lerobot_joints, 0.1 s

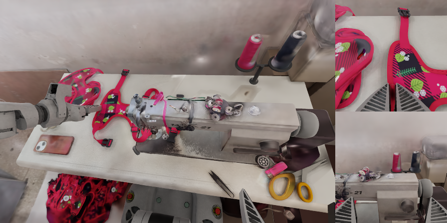R joints -142 5 9 -167 5 -25 7, 359 -261 286, 94 0 -35, -1 -100 -2, 119. L joints 53 34 9 -88 -43 66 5, 635 322 40, 55 -10 -83, -9 -99 6, 8. Camera 355 -113 594, 44 18 -88, 13 -98 -14
{"right_j1.pos": -142.4, "right_j2.pos": 5.3, "right_j3.pos": 8.8, "right_j4.pos": -166.5, "right_j5.pos": 5.4, "right_j6.pos": -24.6, "right_j7.pos": 7.5, "right_grip.pos": 99, "left_j1.pos": 52.5, "left_j2.pos": 33.5, "left_j3.pos": 9.0, "left_j4.pos": -87.7, "left_j5.pos": -42.9, "left_j6.pos": 66.3, "left_j7.pos": 5.2, "left_grip.pos": 7}

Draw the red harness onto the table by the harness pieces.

{"right_j1.pos": -142.4, "right_j2.pos": 5.3, "right_j3.pos": 8.8, "right_j4.pos": -166.5, "right_j5.pos": 5.4, "right_j6.pos": -24.6, "right_j7.pos": 7.5, "right_grip.pos": 99, "left_j1.pos": 50.2, "left_j2.pos": 31.4, "left_j3.pos": 7.4, "left_j4.pos": -96.0, "left_j5.pos": -43.8, "left_j6.pos": 76.8, "left_j7.pos": 14.6, "left_grip.pos": 0}
